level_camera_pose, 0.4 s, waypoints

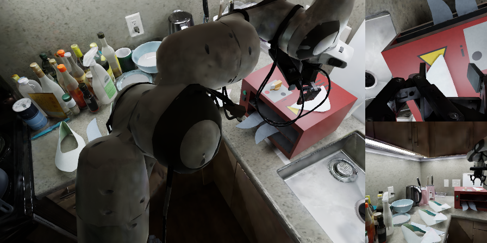R 310 601 549, 0 100 3, -18 -3 98, 59. Camera 862, -8 79 61, 99 10 0
R578650387500600503482497598059

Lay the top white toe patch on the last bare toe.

R583651388500600500489500599059
